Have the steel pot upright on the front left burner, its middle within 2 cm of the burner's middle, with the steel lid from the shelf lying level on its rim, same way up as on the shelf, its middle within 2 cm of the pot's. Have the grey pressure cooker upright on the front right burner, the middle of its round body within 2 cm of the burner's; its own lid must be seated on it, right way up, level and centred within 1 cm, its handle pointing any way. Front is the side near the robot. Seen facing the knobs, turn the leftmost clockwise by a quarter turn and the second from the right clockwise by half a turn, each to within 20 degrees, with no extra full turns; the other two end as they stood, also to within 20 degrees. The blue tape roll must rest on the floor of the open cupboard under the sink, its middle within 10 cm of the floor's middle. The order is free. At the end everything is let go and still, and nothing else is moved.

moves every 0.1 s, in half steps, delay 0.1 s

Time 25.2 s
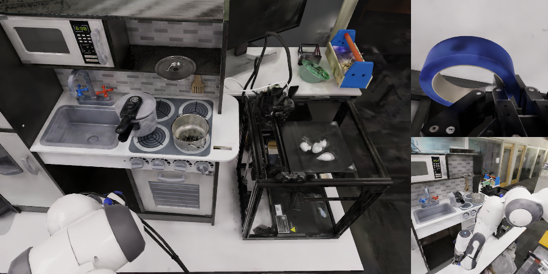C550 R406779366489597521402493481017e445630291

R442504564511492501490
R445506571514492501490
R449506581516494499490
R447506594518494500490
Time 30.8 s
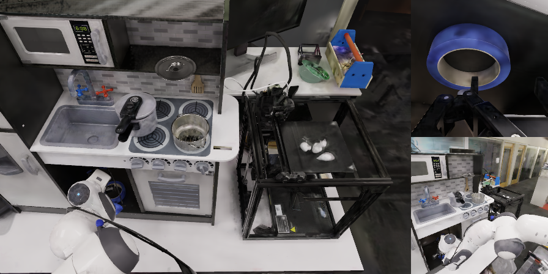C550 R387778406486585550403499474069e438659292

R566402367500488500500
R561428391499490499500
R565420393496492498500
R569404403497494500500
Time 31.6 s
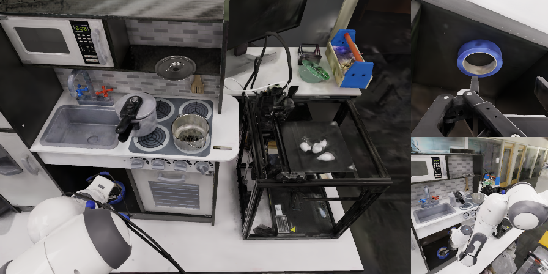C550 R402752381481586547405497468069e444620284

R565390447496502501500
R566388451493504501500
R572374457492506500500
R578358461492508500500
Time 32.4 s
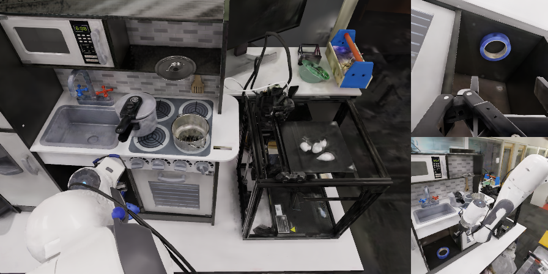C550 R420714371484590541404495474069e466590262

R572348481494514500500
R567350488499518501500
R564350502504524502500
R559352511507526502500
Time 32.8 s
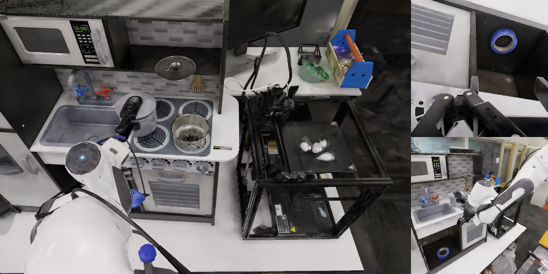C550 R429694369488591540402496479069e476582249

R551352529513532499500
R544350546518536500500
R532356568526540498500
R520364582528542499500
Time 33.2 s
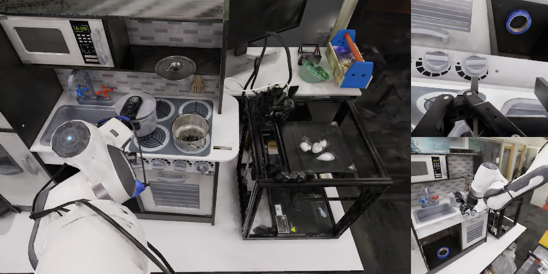C550 R438670372498587549400499496069e482579238

R508380590533542497500
R501388596534542496500
R496426576524530500500
R490462558513518502500
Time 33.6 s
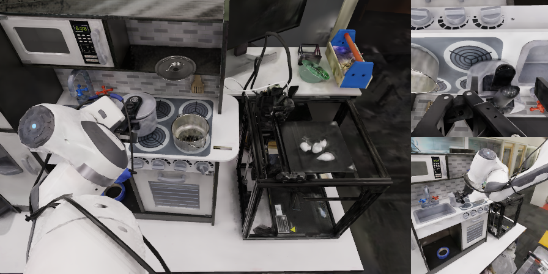C550 R441654380510579560401502514069e483579237

R491488543506508503500
R493498536503504503500
R491500532
R489498529
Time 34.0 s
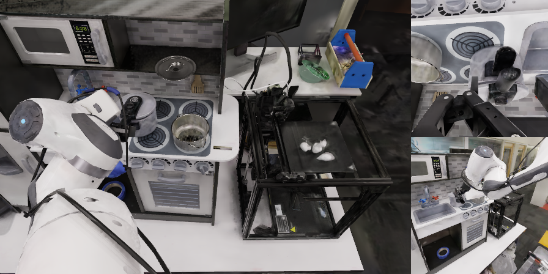C550 R441651383513577562402502518069e482579239

R489498526
R491500519
R494500511
R497498503
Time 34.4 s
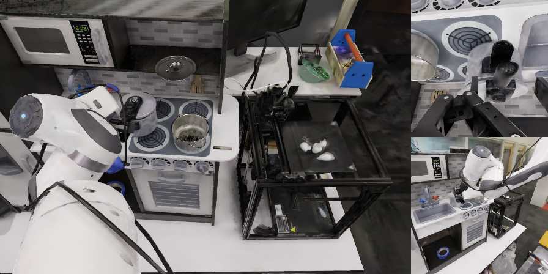C550 R440651386513577563402501519069e481579241

hold
R499498496
R500498494
R500500494
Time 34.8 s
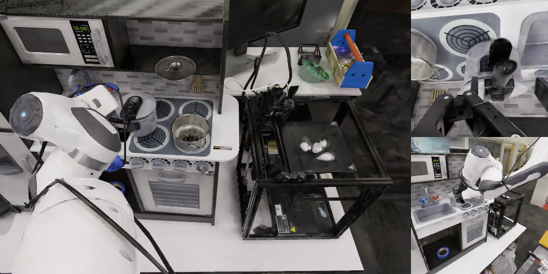C550 R439651387513577563402501519069e480580242

R502500493
R502500493
R502500493
R502500493
R502500493
R502500493
R502500493
R502500493
R502500493
R502500496
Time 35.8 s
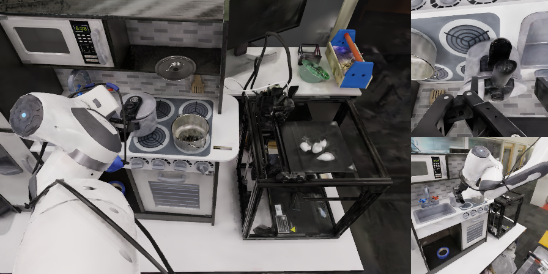C550 R439651387513577563402501519069e480580241

hold
hold
hold
hold
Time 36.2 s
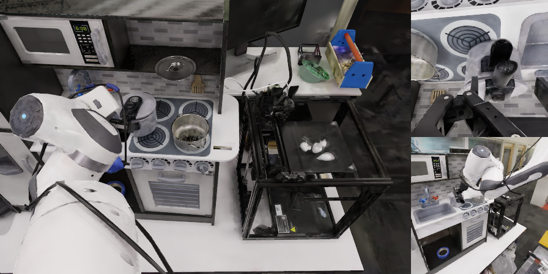C550 R440651386513577563402500519069e481580241

R505524520
R511542539
R515552549
R513558556
R507556556
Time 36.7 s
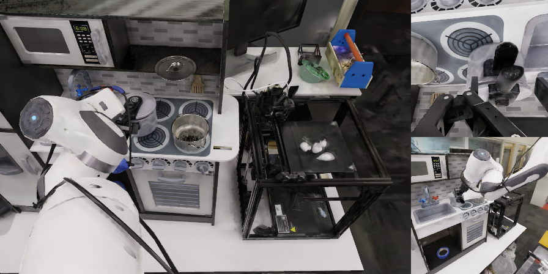C550 R442656389512577563402499519069e480580243

R503546554
R499528547
R498518545
R499514544
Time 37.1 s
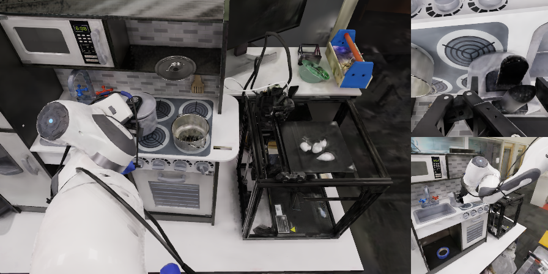C550 R442662392511578562402499519069e479581248

R499514544
R501516543
R501518543
R501518543
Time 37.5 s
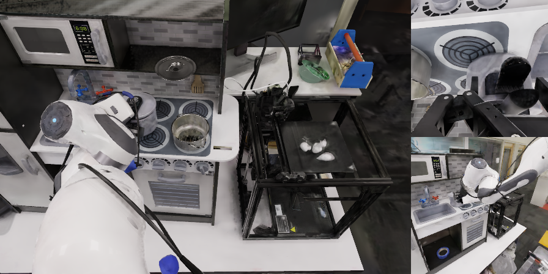C550 R443664394511578562402498519069e478582250

R501518543504502496500
R501512540504502496500
R500508535504502496500
R498504534504500496500
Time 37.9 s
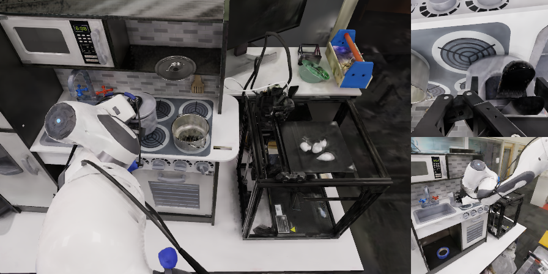C550 R443666395511578562402498519069e478582252

R498502531503500494500
R500502530503500494500
R500502530503500494500
R500504527503502494500
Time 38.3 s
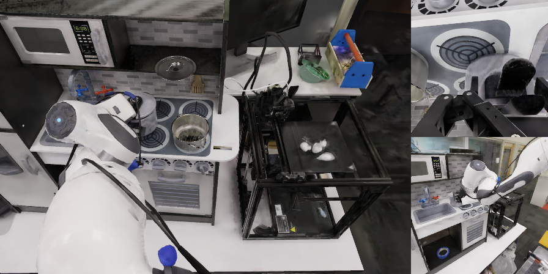C550 R443666397511578562402499519069e477583253

R499504520
R498504510
hold
R499496496
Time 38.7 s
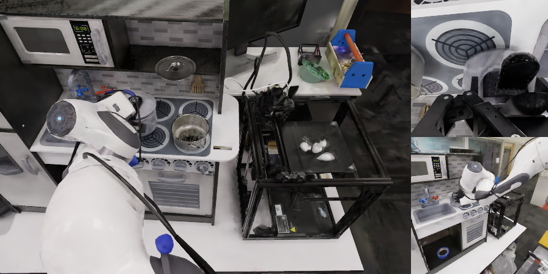C550 R443667400512577563402500519069e476584256

R500496492
R502496490
R503498492
R503496492
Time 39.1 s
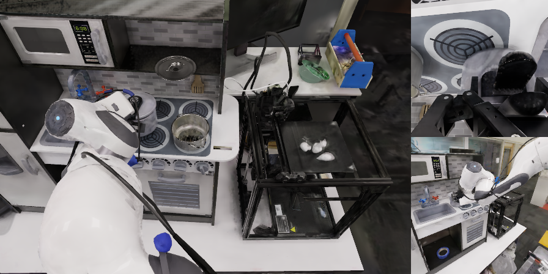C550 R442667400513577563402500520069e476584256

R503496492
R502496493
R502496493
R502498493
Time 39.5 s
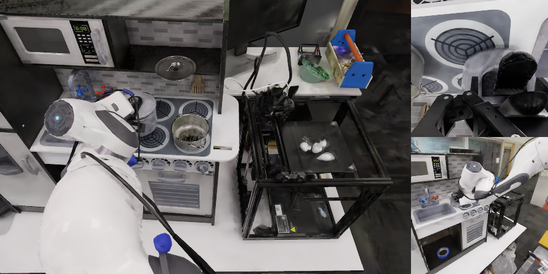C550 R443667400513577563402500520069e476584256

R502500493
R500502494
R500504494
R500504494
R502502496
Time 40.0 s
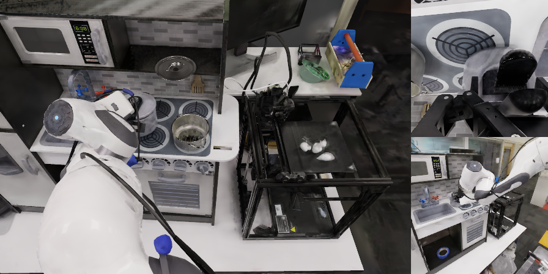C550 R443666400513577563402500520069e476584255

hold
hold
hold
hold
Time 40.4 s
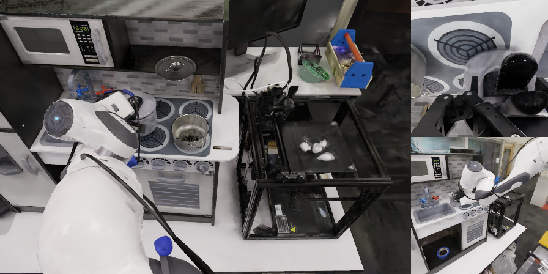C550 R443666399513577563402500520069e476584255

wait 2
R499502501500498500460
R499502501500498500460
R499502501500498500460
R499500501501498501460
